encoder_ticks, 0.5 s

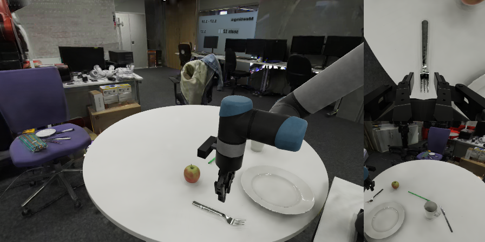R joints -172 -82 132 -140 -90 -3, 388 190 111, 0 0 -100, 20 -98 0, 34. Camera 174 611 562, 62 -66 -42, -73 -69 0
92,1112,3549,459,1023,2009,34

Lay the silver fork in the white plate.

92,1271,3557,292,1023,2010,34
